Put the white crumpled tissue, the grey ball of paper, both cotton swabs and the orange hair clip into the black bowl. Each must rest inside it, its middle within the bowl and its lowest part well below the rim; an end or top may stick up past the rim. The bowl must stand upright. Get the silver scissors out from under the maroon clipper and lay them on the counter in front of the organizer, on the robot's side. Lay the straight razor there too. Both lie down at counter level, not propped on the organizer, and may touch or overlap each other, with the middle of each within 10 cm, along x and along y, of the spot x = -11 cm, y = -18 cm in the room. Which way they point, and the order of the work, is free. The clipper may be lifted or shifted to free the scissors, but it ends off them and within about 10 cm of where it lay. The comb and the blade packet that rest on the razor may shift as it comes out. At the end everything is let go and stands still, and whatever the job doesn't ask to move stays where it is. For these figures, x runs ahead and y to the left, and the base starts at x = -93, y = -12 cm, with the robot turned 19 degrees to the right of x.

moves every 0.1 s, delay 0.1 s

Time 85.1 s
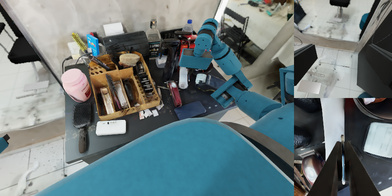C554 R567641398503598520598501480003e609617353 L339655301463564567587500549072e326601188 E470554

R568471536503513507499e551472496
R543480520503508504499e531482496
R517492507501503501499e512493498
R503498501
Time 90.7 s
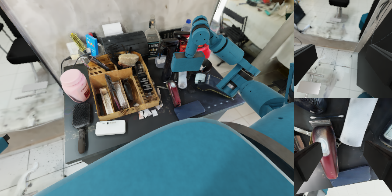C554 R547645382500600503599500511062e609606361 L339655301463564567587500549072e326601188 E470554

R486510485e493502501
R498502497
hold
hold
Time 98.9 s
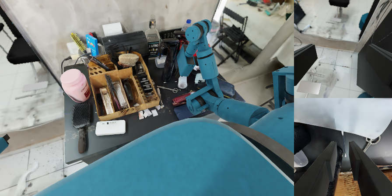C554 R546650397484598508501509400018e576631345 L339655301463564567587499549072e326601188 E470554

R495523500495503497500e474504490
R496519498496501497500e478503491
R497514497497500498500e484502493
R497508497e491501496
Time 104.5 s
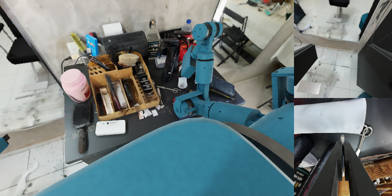C554 R549644392477596517475511404002e561633339 L339655301463564567587499549072e326601188 E470554

R502498498
hold
hold
R510499510e508497507
R535498534500501498499e529491521
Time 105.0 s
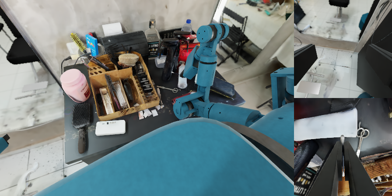C554 R552642391478595520470513406002e563633340 L339655301463564567587499549072e326601188 E470554

R564497556501503498499e551483534
R583492563502505500499e563477536
R581490552502505502499e560476529
R557491532501504502499e541482518
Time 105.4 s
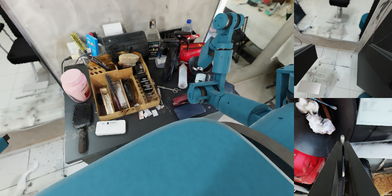C554 R578641412479595522467514407002e581628350 L339655301463564567587499549072e326601188 E470554

R524495512e517492507
R505498503
hold
hold
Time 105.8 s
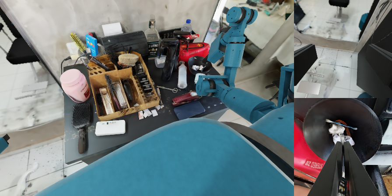C554 R588639418478595523464514408002e590624354 L339655301463564567587499549072e326601188 E470554

hold
R502503504
R504507509
R504507509
R503509507
R503511506
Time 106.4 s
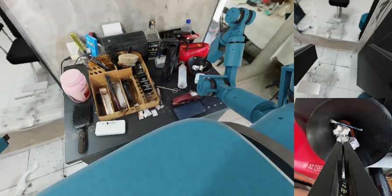C554 R589641421478595524464515408002e591624354 L339655301463564567587499549072e326601188 E470554

R503512505
R503513505
R502508503
R502508503
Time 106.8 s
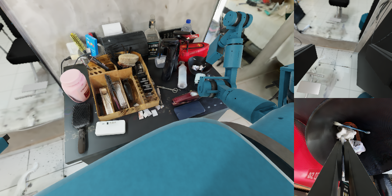C554 R590646424478595524464515408002e592625353 L339655301463564567587499549072e326601188 E470554

R502511505
R503513505
R503513505
R502509503
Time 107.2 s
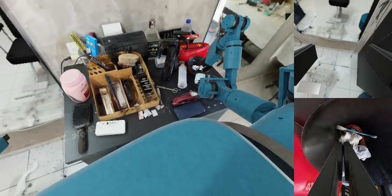C554 R591651426478595524464515408002e593626352 L339655301463564567587499549072e326601188 E470554

R501503501500500500519
R500500500500500500519
R500500500500500500510
hold
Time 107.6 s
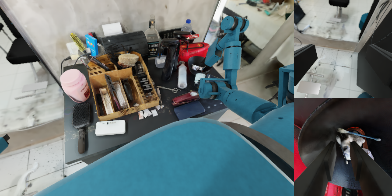C554 R592652426478595524464515408020e593626351 L339655301463564567587499549072e326601188 E470554

hold
hold
R498489495
R496478490
R495474490
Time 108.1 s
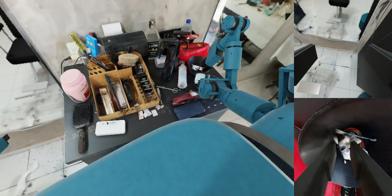C554 R592650424478595523464514408020e593626351 L339655301463564567587499549072e326601188 E470554

R495474490
R490474481
R486475472
R485476468e491501499
